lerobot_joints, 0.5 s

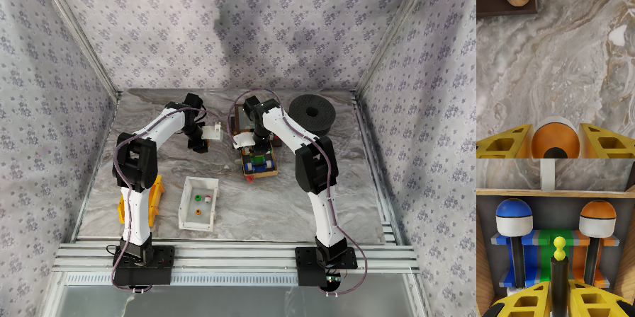R joints 29 128 111 -72 -4 -73, 381 -83 84, -1 7 -100, 98 18 1, 10. L joints -20 123 98 -55 17 69, 414 121 71, 6 -31 -95, -100 -4 -6, 29. Camera -138 -15 952, 49 1 -87, 1 -100 0
{"right_j1.pos": 28.7, "right_j2.pos": 128.1, "right_j3.pos": 111.4, "right_j4.pos": -71.7, "right_j5.pos": -3.9, "right_j6.pos": -72.5, "right_grip.pos": 11, "left_j1.pos": -19.8, "left_j2.pos": 122.9, "left_j3.pos": 98.0, "left_j4.pos": -55.2, "left_j5.pos": 16.8, "left_j6.pos": 69.3, "left_grip.pos": 31}

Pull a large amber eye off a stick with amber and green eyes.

{"right_j1.pos": 29.4, "right_j2.pos": 128.7, "right_j3.pos": 109.3, "right_j4.pos": -69.7, "right_j5.pos": -0.8, "right_j6.pos": -70.3, "right_grip.pos": 0, "left_j1.pos": -19.8, "left_j2.pos": 125.4, "left_j3.pos": 98.1, "left_j4.pos": -57.2, "left_j5.pos": 15.1, "left_j6.pos": 70.5, "left_grip.pos": 20}
